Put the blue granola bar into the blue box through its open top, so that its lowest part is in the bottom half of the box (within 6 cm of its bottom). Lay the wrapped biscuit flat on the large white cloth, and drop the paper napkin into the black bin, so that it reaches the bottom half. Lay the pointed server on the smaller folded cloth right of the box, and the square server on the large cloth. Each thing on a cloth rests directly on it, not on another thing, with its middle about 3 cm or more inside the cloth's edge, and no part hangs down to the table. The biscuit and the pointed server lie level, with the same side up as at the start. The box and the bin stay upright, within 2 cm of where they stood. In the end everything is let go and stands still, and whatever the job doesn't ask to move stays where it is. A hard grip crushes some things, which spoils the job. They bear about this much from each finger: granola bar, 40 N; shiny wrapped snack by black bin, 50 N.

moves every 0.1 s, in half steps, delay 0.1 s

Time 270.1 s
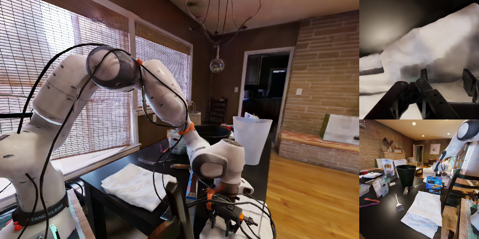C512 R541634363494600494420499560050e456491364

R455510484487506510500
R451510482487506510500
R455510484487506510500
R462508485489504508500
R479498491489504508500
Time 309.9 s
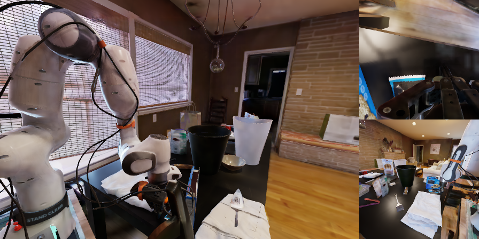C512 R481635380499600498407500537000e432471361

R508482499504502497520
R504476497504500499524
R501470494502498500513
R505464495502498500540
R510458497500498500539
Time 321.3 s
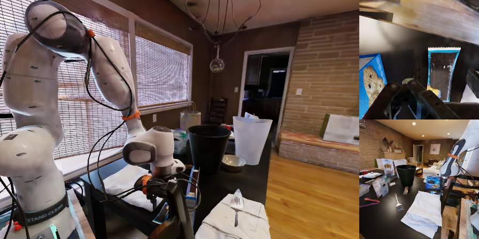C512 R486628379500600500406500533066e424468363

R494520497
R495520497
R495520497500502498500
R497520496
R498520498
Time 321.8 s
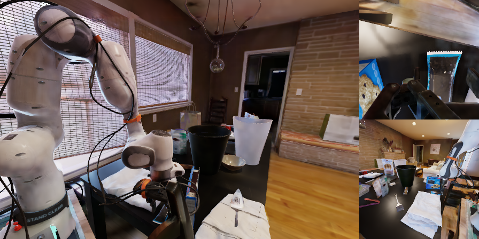C512 R485631378500600500406500534066e428469364

R498516498
R498516498
R500516498
R500516500
R502516500
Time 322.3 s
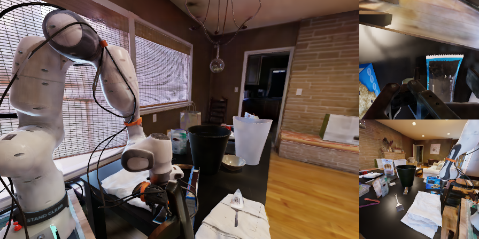C512 R484634378500600500406500535066e431471365

R502514500
R502514500
R502514500
R502514500
R502512500
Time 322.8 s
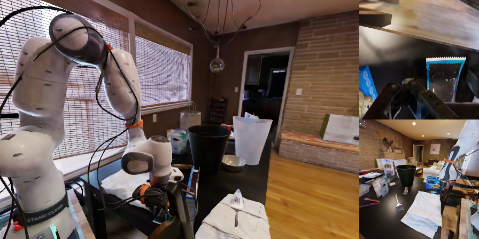C512 R484637378500600500406500535066e433472366

R504512497
R500500500
hold
R500498500
hold
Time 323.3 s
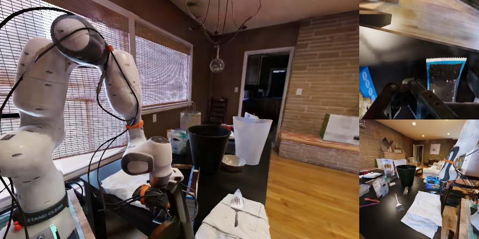C512 R484637378500600500406500535066e433473366

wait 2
R500500500500500500460
R500500500500500500460
R500500500500500500460
R494500497498500502460
R491502495498500502460
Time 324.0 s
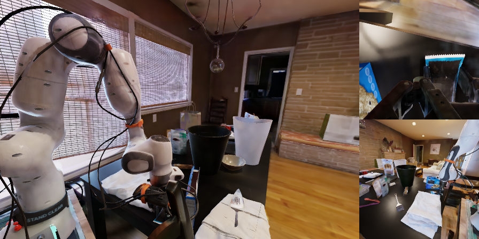C512 R485636379501600500406501534042e432472366

R491502495498500502460
R491502495498500502460
R491502495
R491502495
R491502495
R491502495
R491502495
R491502495
R491502495
R491502495
R491502495
R491502495
R491502495
R491502495
R491484495
R491466495
R495428497496496499490
R500392500494490497490
R507374509487480492490
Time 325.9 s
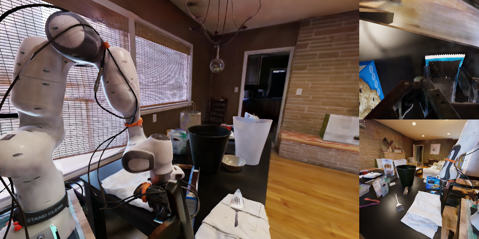C512 R487632378502600499405502532042e428470364

R510372517480472489490
R511386519476466485490
R514402516472464484490
R520416513470464484490
R524426511468464484490
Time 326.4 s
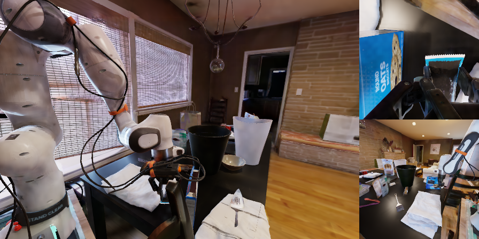C512 R492613383513598487401514507042e413464359

R528428510466464485490
R530430510465464483490
R529428508465466479490
R529428506464466477490
R529428504464468475490
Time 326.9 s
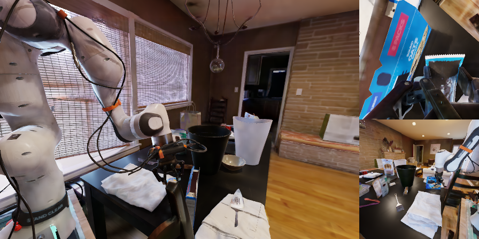C512 R498603386528593474405522477042e408463358

R529426502464468473490
R528426500464470471490
R528424498463472469490
R526424498463472467490
R526424498463474465490
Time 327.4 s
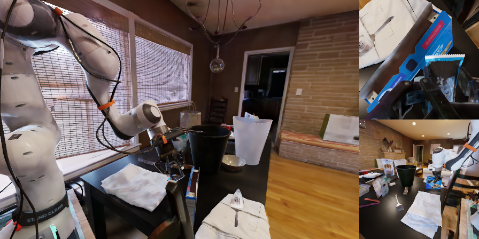C512 R503593388548580464417527451042e403462358

R526422498463474465490
R526422498463474463490
R526422496463474463490
R526422496465474462490
R524422497465472462490
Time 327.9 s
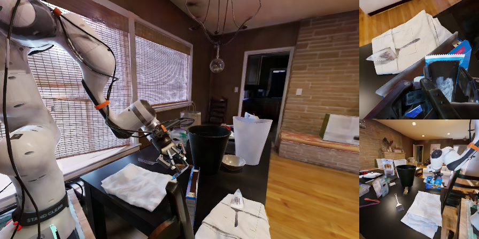C512 R509583388568561459434526429042e400462358

R522420495465472462490
R520418495465472462490
R520416497467472462490
R520414497469470462490
R520412499469468462490
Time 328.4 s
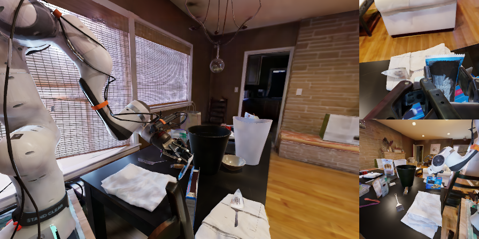C512 R515572389584538462453516413042e398462358

R520412497470468462490
R520412497470468460490
R518416496472472459490
R517422494472474461490
R511442494480480468490
